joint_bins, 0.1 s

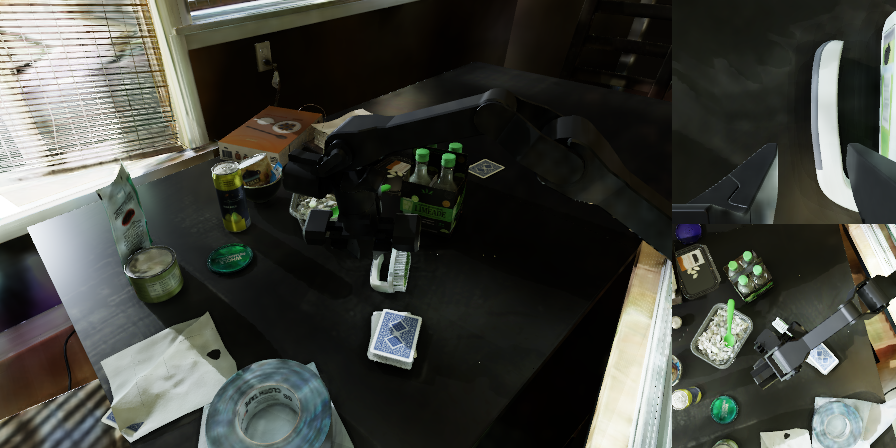R joints 11 149 128 -69 17 77, 495 44 59, 5 -29 -96, -92 -39 8, 28. Camera 191 508 532, 50 -63 -59, -80 -60 -3

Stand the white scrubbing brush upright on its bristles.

124 128 127 128 122 123 82
